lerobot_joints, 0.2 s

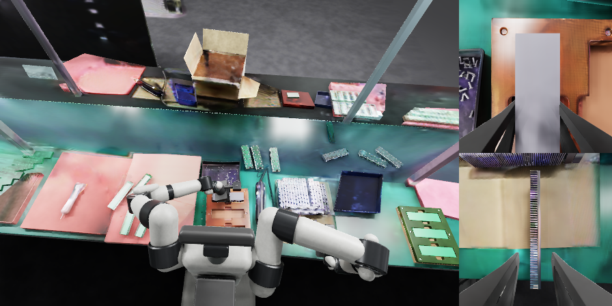R joints -34 107 -98 -104 73 -22 -5, 139 -470 76, 51 -1 -86, -2 -100 0, 38. L joints -38 34 -70 -105 13 44 -31, 362 -27 47, 1 -45 -89, -100 -6 2, 44. Camera -154 -23 1235, 56 0 -83, 4 -100 3
{"right_j1.pos": -33.5, "right_j2.pos": 107.1, "right_j3.pos": -98.2, "right_j4.pos": -103.9, "right_j5.pos": 73.5, "right_j6.pos": -22.4, "right_j7.pos": -4.9, "right_grip.pos": 42, "left_j1.pos": -37.9, "left_j2.pos": 33.9, "left_j3.pos": -70.0, "left_j4.pos": -105.3, "left_j5.pos": 13.0, "left_j6.pos": 43.5, "left_j7.pos": -31.5, "left_grip.pos": 49}

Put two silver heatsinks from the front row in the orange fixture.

{"right_j1.pos": -33.5, "right_j2.pos": 107.1, "right_j3.pos": -98.2, "right_j4.pos": -103.9, "right_j5.pos": 73.5, "right_j6.pos": -22.4, "right_j7.pos": -4.9, "right_grip.pos": 41, "left_j1.pos": -37.1, "left_j2.pos": 34.4, "left_j3.pos": -70.4, "left_j4.pos": -105.5, "left_j5.pos": 12.1, "left_j6.pos": 42.6, "left_j7.pos": -30.1, "left_grip.pos": 36}
